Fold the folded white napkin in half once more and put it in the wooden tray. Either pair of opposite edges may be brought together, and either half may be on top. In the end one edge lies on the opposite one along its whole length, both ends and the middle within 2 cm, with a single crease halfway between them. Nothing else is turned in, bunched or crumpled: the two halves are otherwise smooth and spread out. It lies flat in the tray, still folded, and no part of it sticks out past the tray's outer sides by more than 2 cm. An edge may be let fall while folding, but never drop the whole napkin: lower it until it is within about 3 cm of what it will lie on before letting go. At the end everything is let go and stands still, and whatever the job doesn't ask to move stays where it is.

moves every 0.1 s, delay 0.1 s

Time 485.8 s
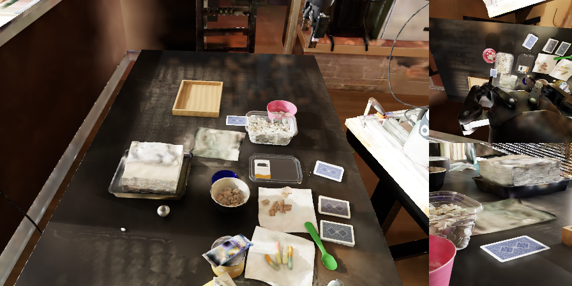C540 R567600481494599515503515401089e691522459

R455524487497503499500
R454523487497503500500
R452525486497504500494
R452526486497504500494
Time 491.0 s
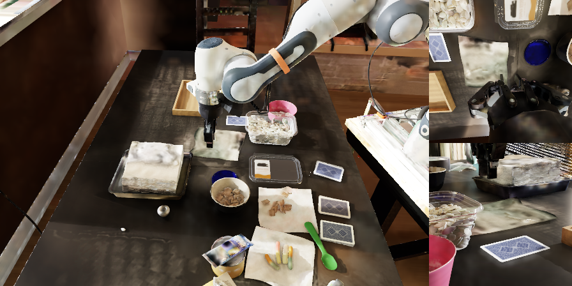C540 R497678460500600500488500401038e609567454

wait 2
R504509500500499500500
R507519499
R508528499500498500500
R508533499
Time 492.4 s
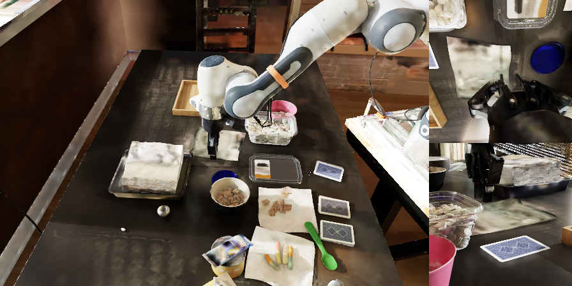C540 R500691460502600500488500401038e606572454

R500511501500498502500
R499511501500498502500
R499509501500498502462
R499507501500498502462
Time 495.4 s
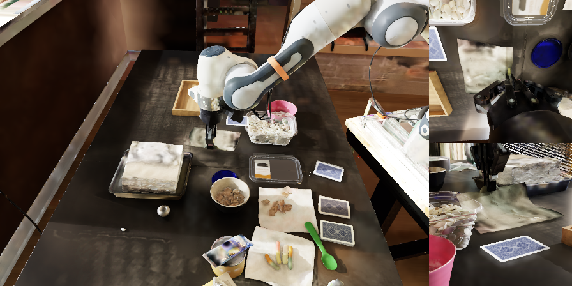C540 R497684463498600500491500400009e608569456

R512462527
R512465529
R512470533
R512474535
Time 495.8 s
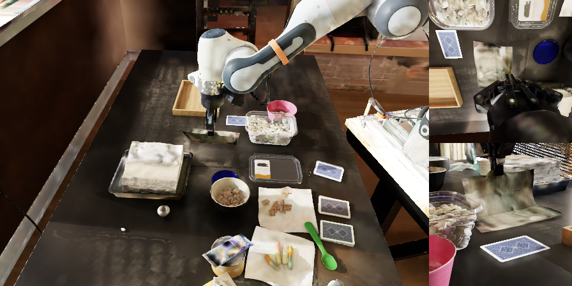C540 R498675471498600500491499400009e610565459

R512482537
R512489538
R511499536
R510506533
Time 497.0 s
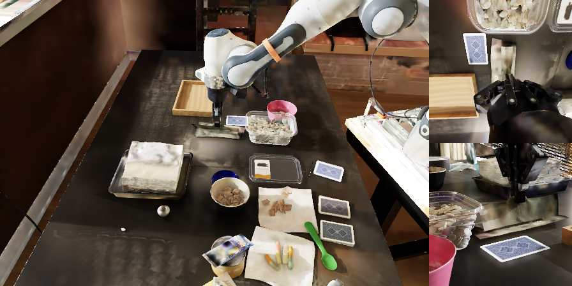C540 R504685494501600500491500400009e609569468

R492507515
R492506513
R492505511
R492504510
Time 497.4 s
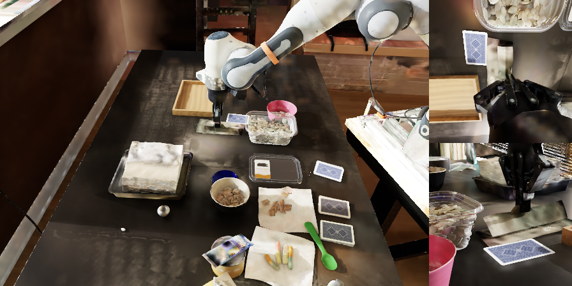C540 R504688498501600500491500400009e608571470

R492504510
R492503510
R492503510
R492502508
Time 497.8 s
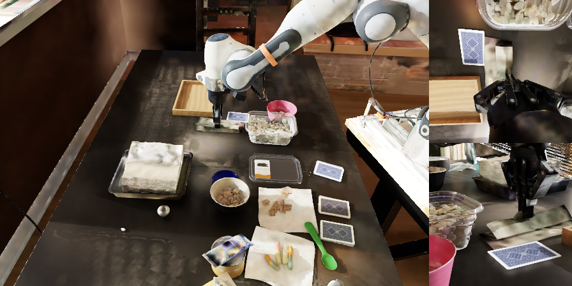C540 R504691500501600500491500400009e608573471

R492500506
R492498504
R492497503
R492496503
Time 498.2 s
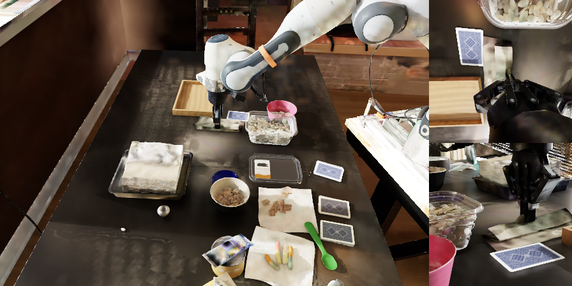C540 R504692501501600500491500400009e608574471

R494496503
R497498502
hold
hold
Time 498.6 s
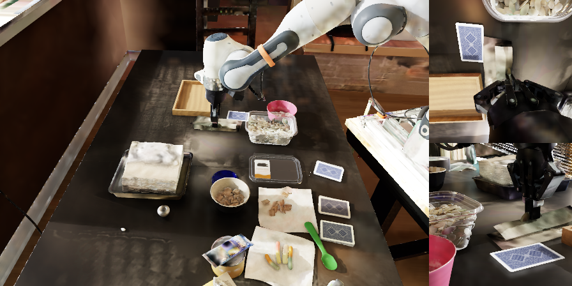C540 R502691501499600500491500400009e607575471

hold
hold
hold
hold
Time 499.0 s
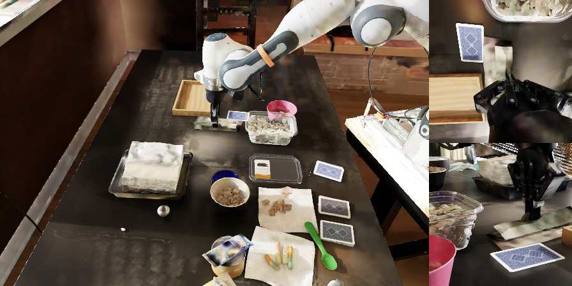C540 R502691502500600500491500400009e607576471

hold
R500494493
R500488486
R500483479
R501478474
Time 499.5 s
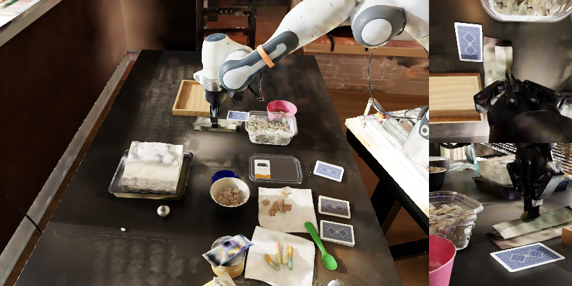C540 R501690500500600500492500400009e607576470

R503475472
R505475471
R507477471
R510480471
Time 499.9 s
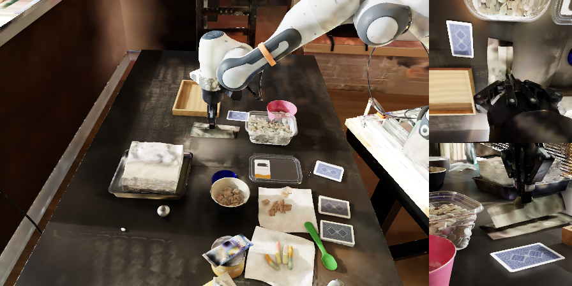C540 R499685491500600500493500400009e607573467

R511483470500503499492
R511485470500503499492
R512489479
R512490480
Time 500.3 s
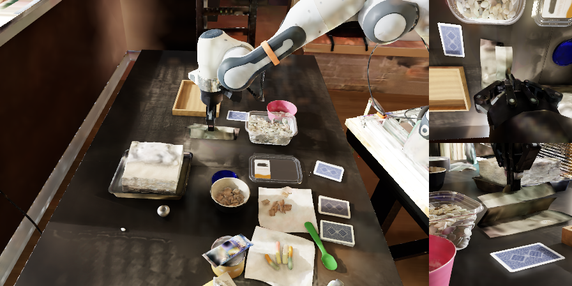C540 R498681483500600500493500400009e608570463

R512492483
R511493483
R511493486
R510494487
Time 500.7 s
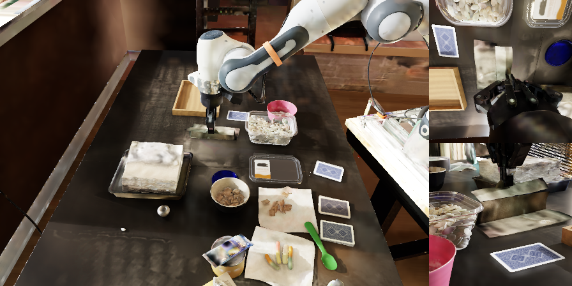C540 R498680477500600500492500400009e608569461

R511494489
R511494489
R511494489
R510494489
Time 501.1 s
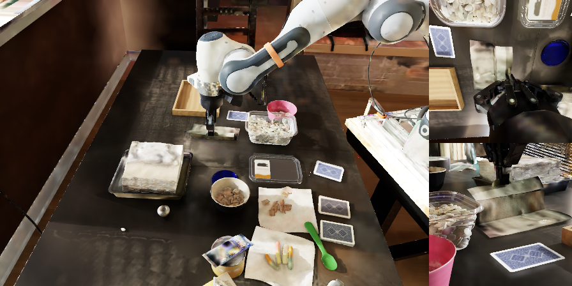C540 R498680474500600500492500400009e608568460

R510494489
R510494492
R511495495
R511495498
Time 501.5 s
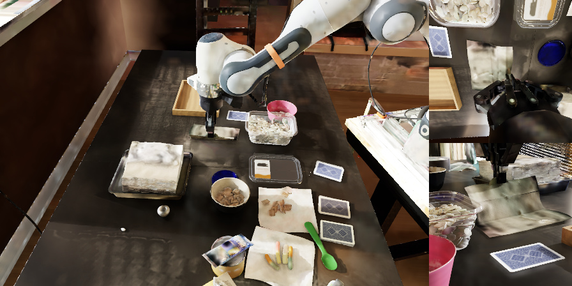C540 R498679472500600500492500400009e608568459

R511495499
R511495499
R510495499
R510495499
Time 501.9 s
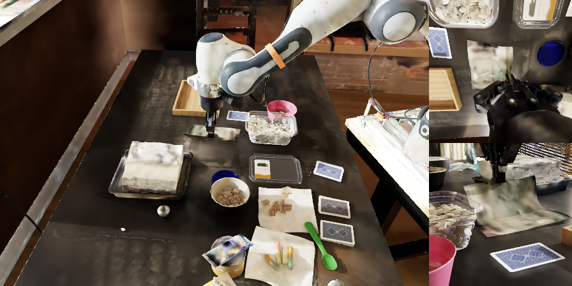C540 R498679471500600500492500400009e609568459

R508498499
R506501499
R502503499
R499503500
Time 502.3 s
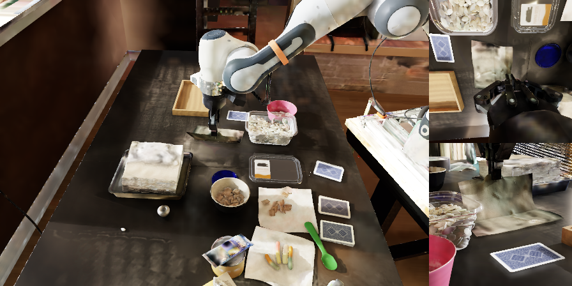C540 R501677471501600500490500401009e610565459

R497503501
R496502502
R497501502
R497501501
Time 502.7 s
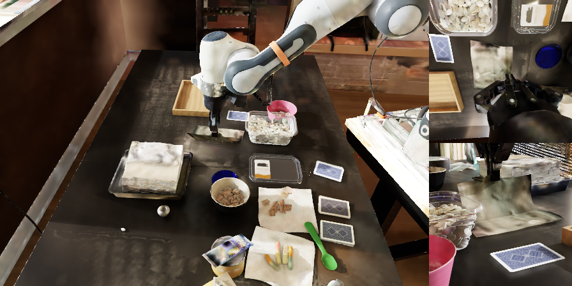C540 R501678471501600500490500400009e610564459

R497501501
R498501501
R498501501
R498501501
R498501500
R498501500
R498501500
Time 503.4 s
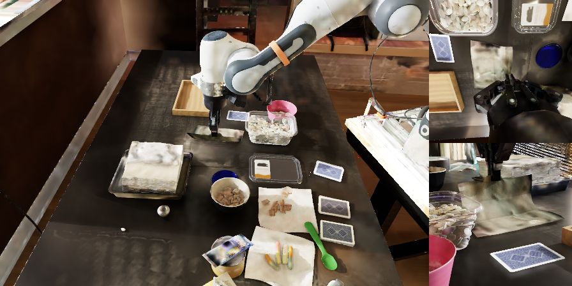C540 R501678471501600500490500400009e610565459

R498501500
R498501500
R498501500
R498501500
R498501500
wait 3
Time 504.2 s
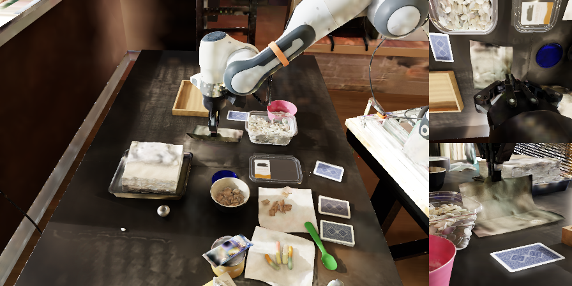C540 R500678471500600500490500400009e610565459

hold
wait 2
R501492505496500500492
R501485509491500501492
R502479514484500501492
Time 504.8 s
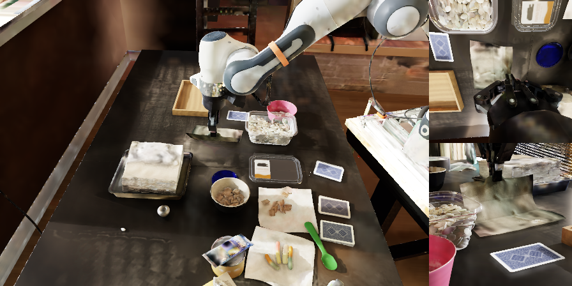C540 R500678472500600499490499400009e610565460

R504475517479500501492
R506476520475499501492
R506478520473499502492
R506484519472499502492
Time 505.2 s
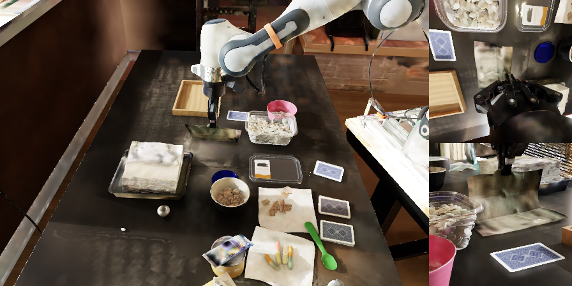C540 R500673479498598482490482402009e611565469

R504490518472499502492
R501498516473499502492
R498505516474499503492
R495513513476499503492
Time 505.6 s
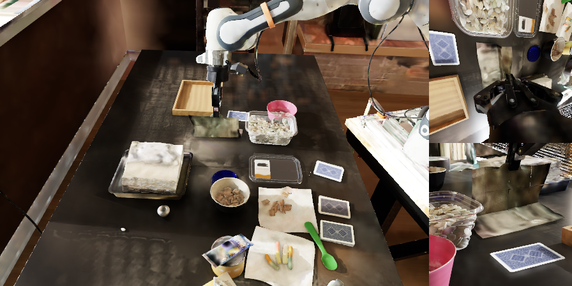C540 R502670488497591458490458410009e613569482

R494517512477499503492
R492513504484499503492
R491513502489499503492
R491511498494498502492
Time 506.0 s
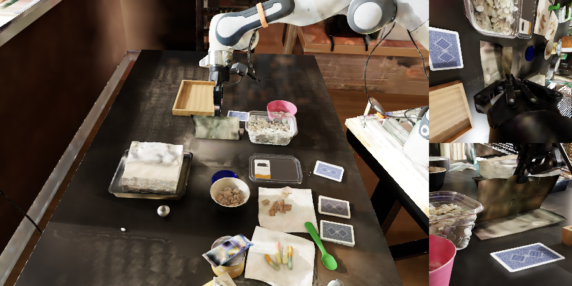C540 R503675495495582443490442419009e613580491

R492509496496498502492
R493505495496498501492
R495505496497499501492
R496505497497499501492
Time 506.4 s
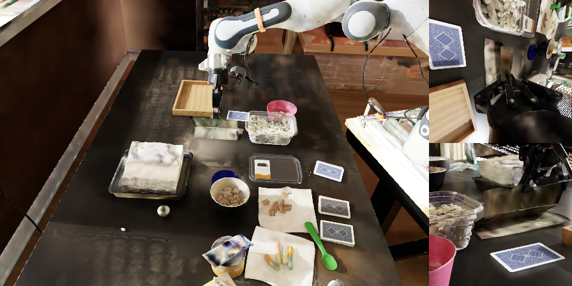C540 R502678496494580441491440420009e612586492

R497506497
R498506498
R499506498
R499505497
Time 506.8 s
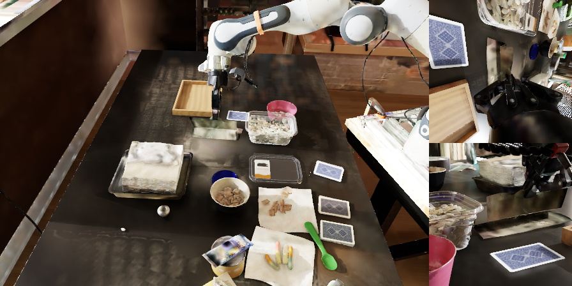C540 R502681497494580440491440420009e611589493

R499503496
R499500494
R499499493
R499498493
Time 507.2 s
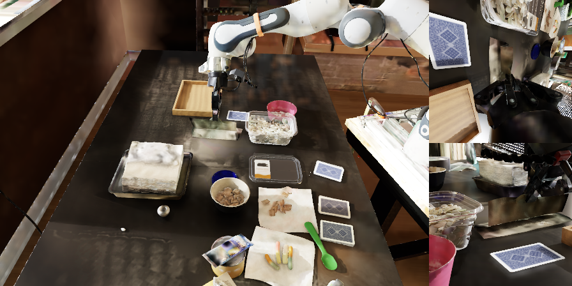C540 R502682498493580440491440421009e611591493

R499498493
R499498493
R498499494
R499500496
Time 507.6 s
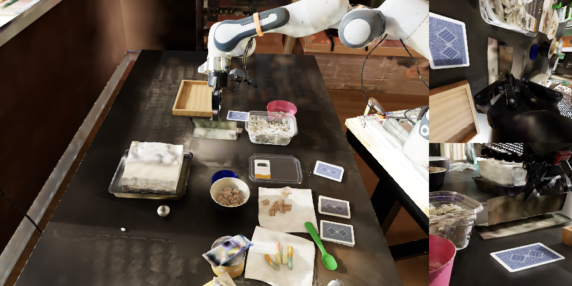C540 R502682497494579439492438422009e611592493

R499501498
hold
R501501502
R501501503
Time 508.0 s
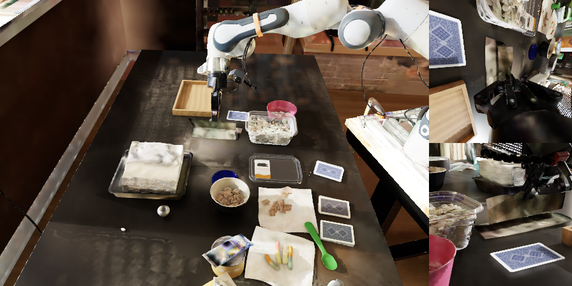C540 R501682496494578438492438422009e611592492

R501500502
hold
hold
hold
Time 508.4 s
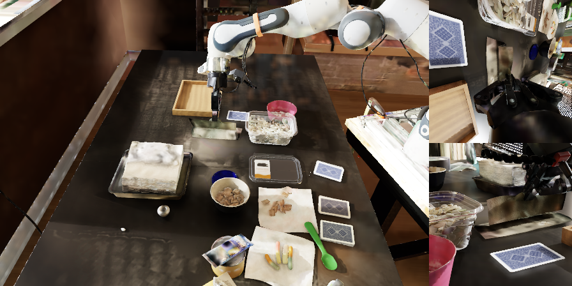C540 R501682497494579439492438422009e611592492

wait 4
R501502501497500500492
R501504502494500500492
R500507503493500501492
R498510505492500501492
R498510507494501502492
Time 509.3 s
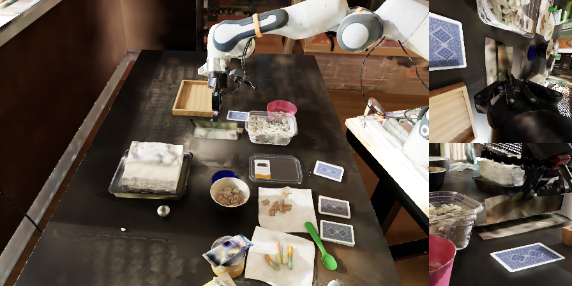C540 R502682496496577436492436424009e610595493

R496507508495501502492e501531504
R496504509498501502492e501522504
R496500510
R497500512502502501492
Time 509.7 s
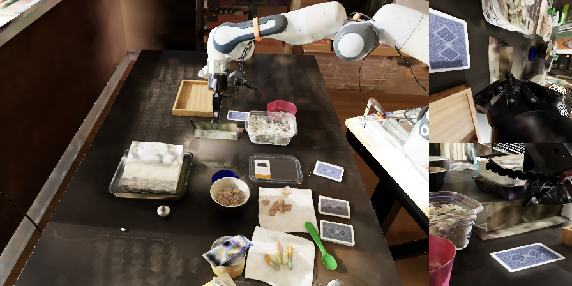C540 R502684498496575434493433426009e610602493

R498501513504502501492e501499502
R500502512504501500492
R500503513506501500492e501490501
R500503514509501499492
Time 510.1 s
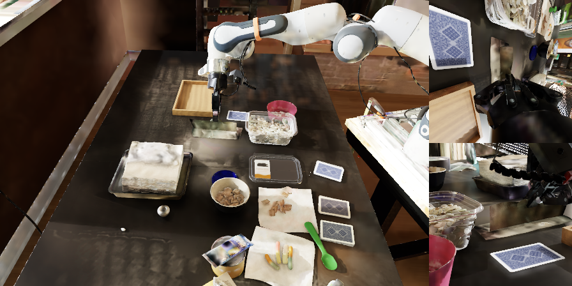C540 R502684500495575434493434425009e610603494

R500504512508501499492
R502505512511501499492
R503507512513501498492
R505506510512500498492
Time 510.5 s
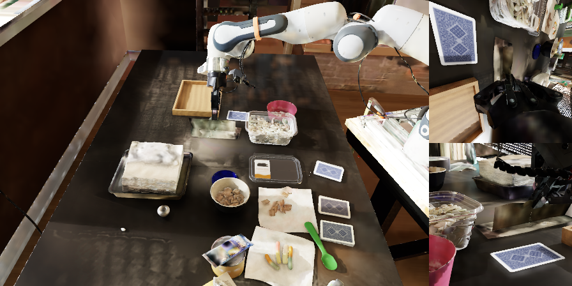C540 R501684502493579439493438422009e610601493

R506505507509500498492
R507505504506500498492
R507505505504501498492
R507505505504501498492
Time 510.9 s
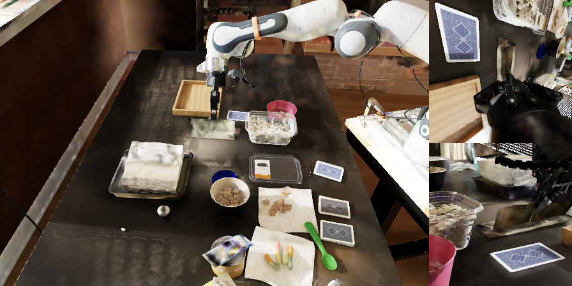C540 R500685503494582443493443418009e610598492

R507504505503501498492
R507503502502500498492
R507503499
R506504498
